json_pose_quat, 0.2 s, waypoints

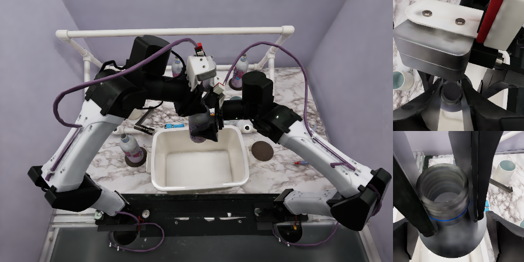R 224 21 333, 8 98 -19, 100 -8 -1, 85. L 226 0 406, 21 -86 -47, -97 -24 0, 26. Camera -112 25 855, 49 -1 -87, -2 -100 0
{"right": {"position": [0.224, 0.021, 0.333], "rotation": [0.432, -0.570, -0.521, -0.466], "gripper": 0.085}, "left": {"position": [0.226, 0.000, 0.406], "rotation": [0.317, 0.673, -0.530, 0.406], "gripper": 0.026}}

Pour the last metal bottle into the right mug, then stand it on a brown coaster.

{"right": {"position": [0.223, 0.021, 0.334], "rotation": [0.433, -0.568, -0.523, -0.465], "gripper": 0.084}, "left": {"position": [0.227, 0.000, 0.404], "rotation": [0.318, 0.676, -0.530, 0.402], "gripper": 0.019}}
